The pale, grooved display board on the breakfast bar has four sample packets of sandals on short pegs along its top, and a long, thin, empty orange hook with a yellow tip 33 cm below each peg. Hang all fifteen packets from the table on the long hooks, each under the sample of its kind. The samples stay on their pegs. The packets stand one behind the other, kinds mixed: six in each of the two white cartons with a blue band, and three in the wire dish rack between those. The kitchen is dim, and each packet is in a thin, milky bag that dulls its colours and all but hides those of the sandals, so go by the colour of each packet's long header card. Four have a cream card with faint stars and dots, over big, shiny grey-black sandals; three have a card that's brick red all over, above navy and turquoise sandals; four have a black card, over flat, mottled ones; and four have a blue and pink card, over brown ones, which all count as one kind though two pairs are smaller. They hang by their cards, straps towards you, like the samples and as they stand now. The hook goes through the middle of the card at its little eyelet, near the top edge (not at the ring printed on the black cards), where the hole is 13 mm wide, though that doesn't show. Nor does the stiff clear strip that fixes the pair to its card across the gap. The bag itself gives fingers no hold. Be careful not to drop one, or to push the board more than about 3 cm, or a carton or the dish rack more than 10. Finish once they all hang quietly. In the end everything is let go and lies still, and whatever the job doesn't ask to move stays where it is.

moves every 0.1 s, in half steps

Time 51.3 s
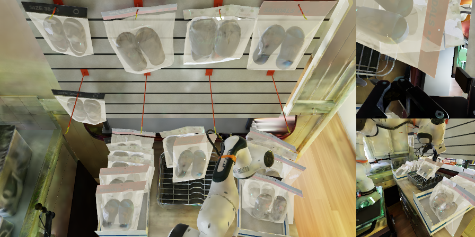C554 R556797426456567560487430570068e520730288

R505532511510510505500
R505530508509510504500
R505528508509510504500
R507526507509508504500
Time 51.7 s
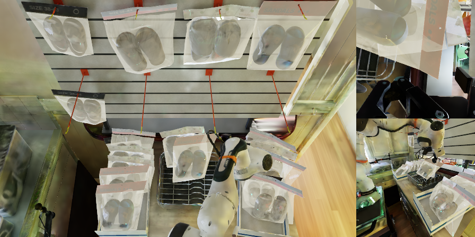C554 R556800427456565562492428569068e520730289

R507526507509508504500
R509524506508508502500
R508518505507508500500
R507512503506506499500
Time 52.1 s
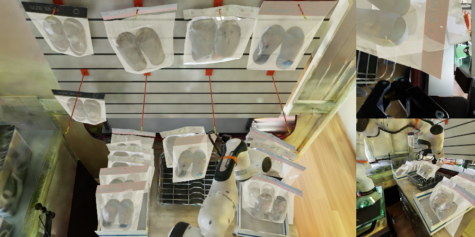C554 R555802428455563563496428569068e520731290

R508508502508504497500
R508508502508504497500
R510508501508504497500
R506508499505504497500
